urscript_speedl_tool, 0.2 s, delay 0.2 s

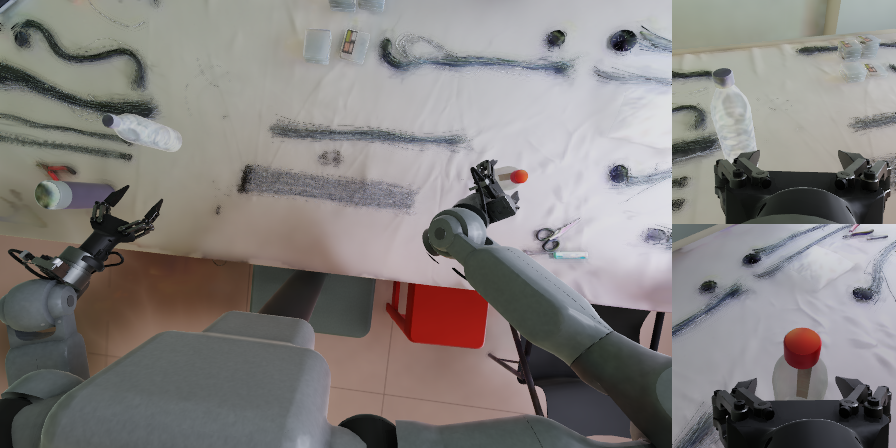R 358 801 56, 58 71 40, 56 1 -83, 89. L -496 704 13, 30 59 75, 93 -3 -35, 89. Camera 927, -7 99 -8, 100 7 0

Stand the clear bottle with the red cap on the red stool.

speedl(in_tool([0.000, 0.000, 0.000, 0.00, 0.00, 0.00]), a=5) # right
rq_move(11) # right
speedl(in_tool([0.000, 0.000, 0.000, 0.00, 0.00, 0.00]), a=5) # left
rq_move(0) # left
